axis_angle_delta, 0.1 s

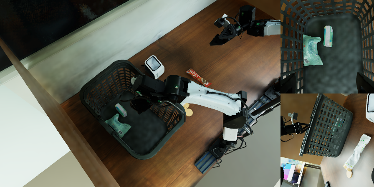R 397 -27 264, 22 97 -14, 33 -21 -92, 100. L 383 519 283, 49 20 -85, 9 -98 -18, 72. Camera 121 720 1011, 35 -28 -89, -64 -77 -1

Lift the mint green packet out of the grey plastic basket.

right position: 1.4 -2.1 3.3; rotation: 0.74 0.68 0.00 6.1; gripper: 10.1
left position: 0.3 2.3 -3.8; rotation: -0.17 0.98 0.03 2.1; gripper: 7.6
